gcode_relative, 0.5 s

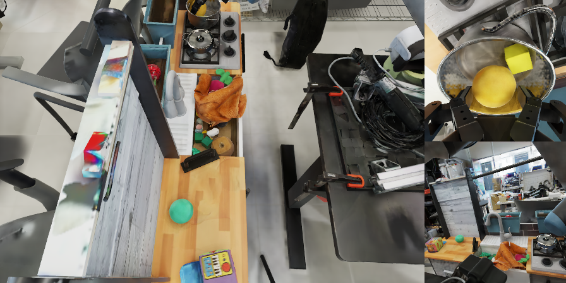R 717 -458 198, 44 -18 -88, 38 93 0, 64. Camera 600 450 886, 3 -44 -90, -100 -7 0

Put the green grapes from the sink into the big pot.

G91 G1 X-37.3 Y51.5 Z51.9 A-0.2 B2.0 C14.5 S58.7
